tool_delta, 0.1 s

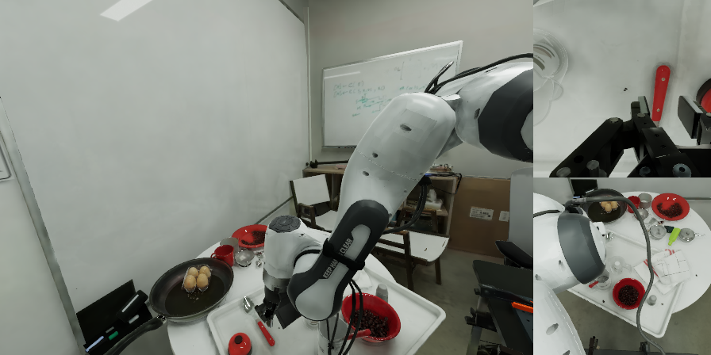R -11 549 499, -12 98 19, -84 0 -54, 30. Camera 640, -2 24 97, 100 6 0

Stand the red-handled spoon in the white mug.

R491510519501493503499
